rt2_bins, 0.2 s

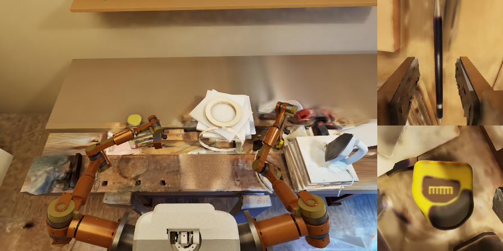R 548 -567 100, -16 -30 -94, -88 47 0, 70. L 546 188 49, 1 0 -100, -99 -12 -1, 22. Camera -88 -22 1299, 52 2 -85, 0 -100 -2

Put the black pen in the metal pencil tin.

0 128 128 128 128 128 128 43 128 127 119 128 128 129 188
